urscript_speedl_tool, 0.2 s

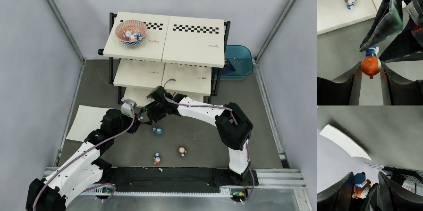R -104 843 405, -59 79 15, 46 48 -75, 42. L -129 831 384, 51 51 69, 85 -16 -51, 29. Camera 958, -3 87 49, 100 3 0

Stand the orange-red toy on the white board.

speedl(in_tool([0.000, 0.000, 0.000, 0.00, 0.00, 0.00]), a=5) # right
rq_move(130) # right
speedl(in_tool([-0.002, 0.000, 0.001, 0.00, 0.00, 0.00]), a=5) # left
rq_move(255) # left
